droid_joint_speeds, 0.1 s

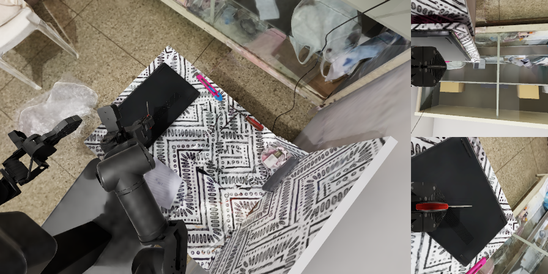R joints -25 -26 47 -116 -55 72 -35, 441 -7 84, 54 26 -80, 65 -73 21, 12. L joints 30 49 -51 -127 116 -54 -27, 296 192 124, 97 -18 -17, 17 -2 99, 0. Camera 388 -315 861, 15 11 -98, 55 -83 0

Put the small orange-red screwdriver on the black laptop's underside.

[-0.10, 0.03, 0.27, 0.27, 0.30, -0.31, 0.30, 1.00, 0.00, 0.00, 0.00, 0.00, 0.00, 0.00, 0.00, 1.00]
